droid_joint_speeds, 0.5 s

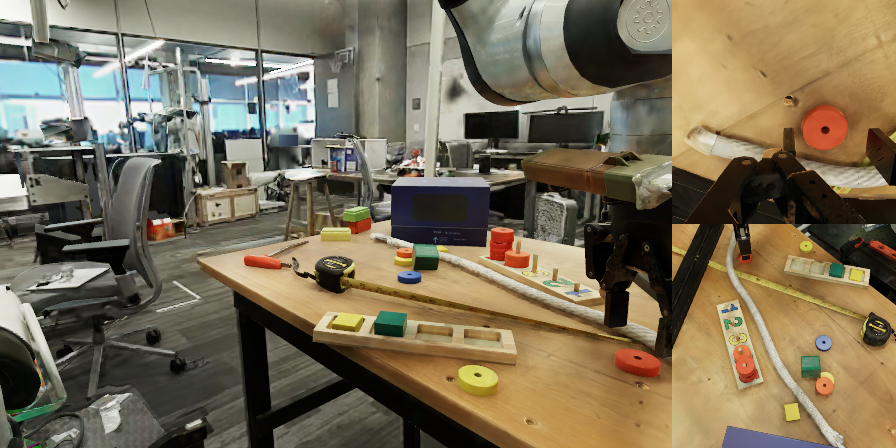R joints 3 15 -23 -124 11 139 1, 529 -196 38, 0 0 -100, 49 87 0, 52. Camera 63 -305 233, 62 75 -21, 77 -64 -2

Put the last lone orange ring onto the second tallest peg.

[0.00, 0.00, 0.00, 0.00, 0.00, 0.00, 0.00, 0.37]
